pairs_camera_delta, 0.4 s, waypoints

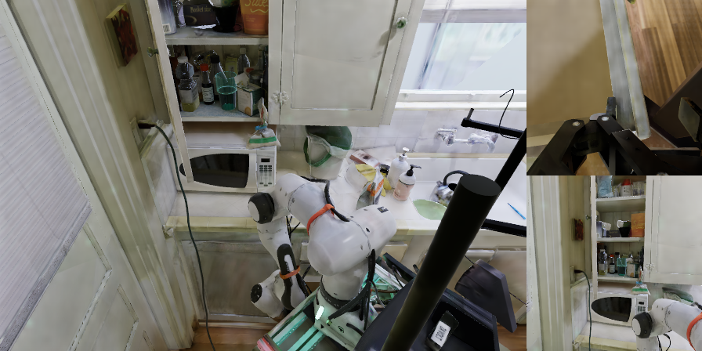R 186 669 1326, 62 63 46, -15 67 -73, 62. Camera 940, 0 -78 -62

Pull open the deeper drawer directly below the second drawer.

position x=-4 y=-25 z=+2 rotation rx=+2.3 ry=-1.1 rz=-0.2 grip=-1
